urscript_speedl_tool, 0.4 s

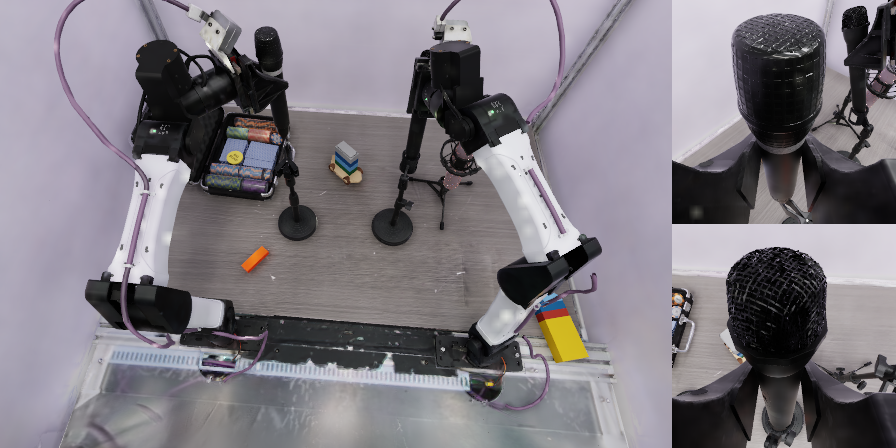R 184 529 583, -3 41 91, 100 4 1, 34. L -104 457 546, 79 -1 62, 62 -2 -79, 34. Camera 912, 1 88 47, 100 -1 0

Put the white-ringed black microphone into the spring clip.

speedl(in_tool([-0.026, -0.001, -0.002, 0.01, 0.00, 0.00]), a=5) # right
rq_move(255) # right
speedl(in_tool([0.000, 0.000, 0.000, 0.00, 0.00, 0.00]), a=5) # left
rq_move(255) # left
